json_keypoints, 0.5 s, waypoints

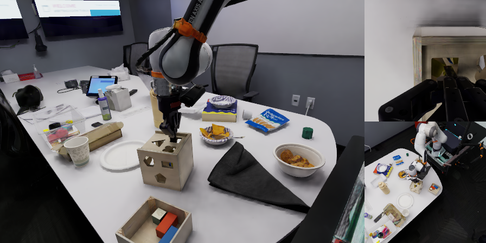R 554 173 132, -2 2 -100, -44 90 2, 0. Camera 68 550 483, 68 -60 -42, -68 -73 -8
{"arm": {"points": [556.6, 171.5, 252.4, 558.3, 164.4, 132.2, 549.6, 182.4, 132.7]}}

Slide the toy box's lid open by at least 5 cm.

{"arm": {"points": [606.1, 195.1, 252.6, 609.7, 185.1, 132.7, 600.8, 203.6, 132.6]}}
